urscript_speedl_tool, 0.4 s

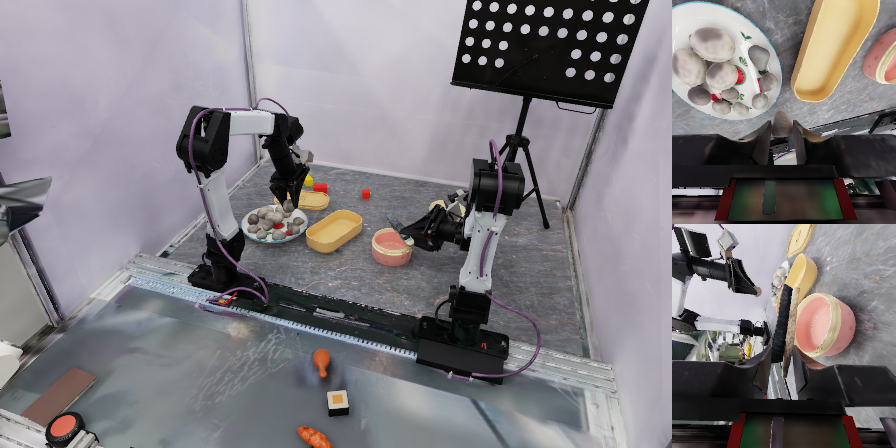R 195 712 1014, -79 17 59, 37 90 22, 32. L -127 686 1125, 25 96 8, 89 -20 -41, 33. Camera 817, 0 56 83, 100 0 0

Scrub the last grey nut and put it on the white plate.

speedl(in_tool([0.000, 0.000, 0.000, 0.01, 0.00, 0.00]), a=5) # right
rq_move(255) # right
speedl(in_tool([0.033, -0.041, -0.002, 0.06, 0.07, -0.09]), a=5) # left
rq_move(255) # left
